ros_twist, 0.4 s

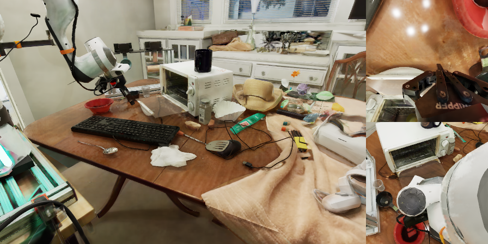R 559 205 38, 36 -13 -92, 35 94 0, 0. Camera 11 -654 417, 66 60 -46, 66 -75 -3

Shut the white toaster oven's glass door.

twist: {linear: {x: 0.022, y: -0.007, z: -0.001}, angular: {x: 0.01, y: 0.00, z: 0.00}}
gripper: {position: 0.000}
